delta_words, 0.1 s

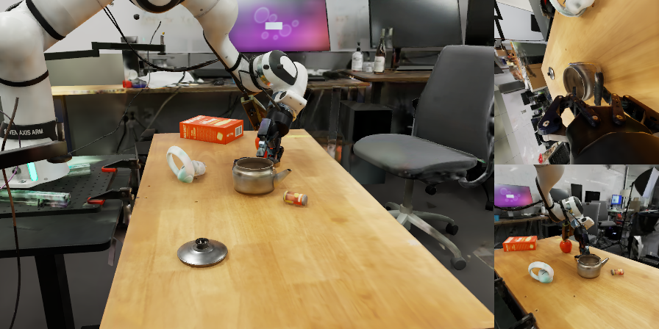R 44 373 1104, -33 61 -72, 31 79 53, 59. Camera 435, 0 33 95, 100 0 0

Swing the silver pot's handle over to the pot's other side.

R left 8 up 30 away 10 tipaway 1 tipright 1 close 35
